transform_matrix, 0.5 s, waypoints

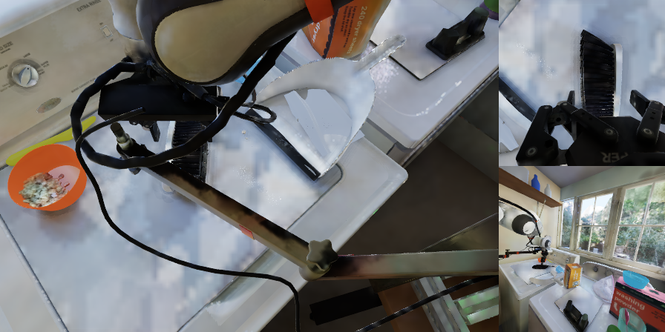R 589 -374 66, 3 13 -99, 96 -29 -1, 84. Camera 566 -62 533, -13 -44 -89, -96 28 0
matrix: 0.292 0.956 0.034 0.589 0.947 -0.294 0.132 -0.374 0.136 -0.006 -0.991 0.066; gripper: 0.084

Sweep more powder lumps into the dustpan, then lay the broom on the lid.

matrix: 0.291 0.956 0.036 0.591 0.947 -0.294 0.130 -0.374 0.135 -0.004 -0.991 0.023
